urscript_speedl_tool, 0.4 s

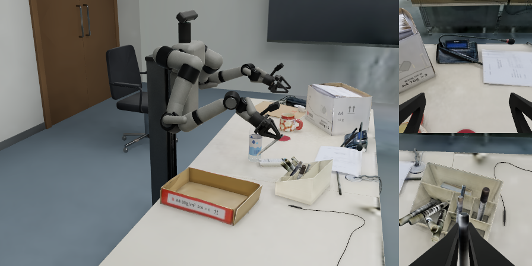R 317 619 1657, 78 57 -23, -29 0 -96, 10. L 465 577 2258, 87 38 -31, -33 0 -94, 89. Base. Camera 858, 0 34 94, 100 0 0

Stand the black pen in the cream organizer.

speedl(in_tool([0.071, 0.116, 0.185, -0.10, 0.78, 0.23]), a=5) # right
rq_move(244) # right
speedl(in_tool([0.000, 0.000, 0.000, 0.00, 0.00, 0.00]), a=5) # left
rq_move(2) # left
set_base([0.000, 0.000, 0.000])
